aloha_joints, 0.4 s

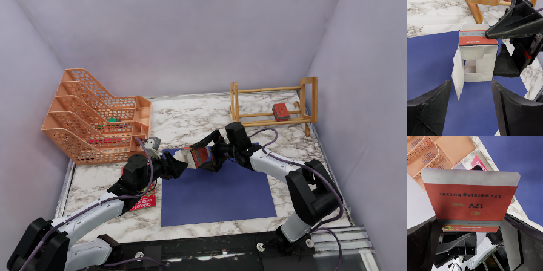R joints 26 93 52 3 -33 90, 319 -15 146, 36 78 -52, -57 -26 -78, 83. L joints -35 70 29 24 9 -34, 286 60 155, 69 -66 -29, -43 -70 57, 59. Camera -127 -18 934, 56 -2 -83, -7 -100 -2
[-0.610, 1.222, 0.513, 0.425, 0.163, -0.591, 0.67, 0.450, 1.623, 0.913, 0.044, -0.568, 1.578, 0.93]

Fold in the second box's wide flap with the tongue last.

[-0.619, 1.214, 0.494, 0.373, 0.158, -0.601, 0.67, 0.452, 1.625, 0.905, 0.033, -0.530, 1.578, 0.79]
